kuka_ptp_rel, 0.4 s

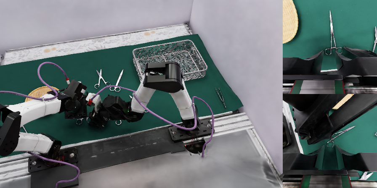R joints 73 112 40 49 10 4, 160 126 19, 43 81 -40, 88 -47 1, 41. L joints -43 64 29 -30 -17 -32, 180 180 37, 51 -7 -86, -13 -99 0, 43. Camera -510 49 1008, 60 -14 -78, -23 -97 0

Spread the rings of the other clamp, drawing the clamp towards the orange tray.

R: PTP_REL {A1 -0.05, A2 1.80, A3 -0.25, A4 1.93, A5 -0.13, A6 0.10}
R: GRIP(42.2)
L: PTP_REL {A1 0.18, A2 0.97, A3 -1.73, A4 2.81, A5 0.11, A6 0.28}
